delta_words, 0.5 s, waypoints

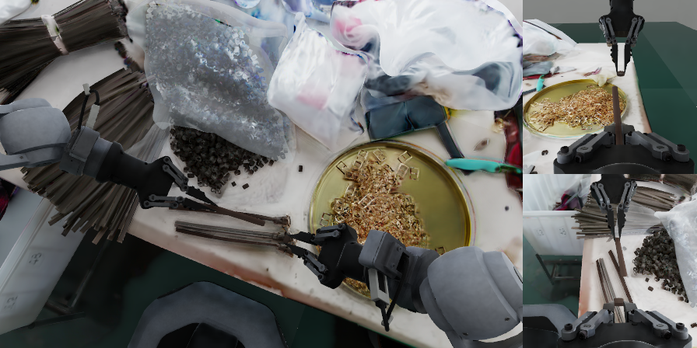R 48 675 59, -61 74 27, 40 0 92, 13. L -84 693 118, 86 38 -33, -35 -1 -94, 8. Camera 876, 0 97 25, 100 0 0

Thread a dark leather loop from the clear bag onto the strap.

R left 5 away 2 tipaway 0 close 6 L right 13 up 4 near 5 tipaway 1 cw 3 tipright 1 close 8
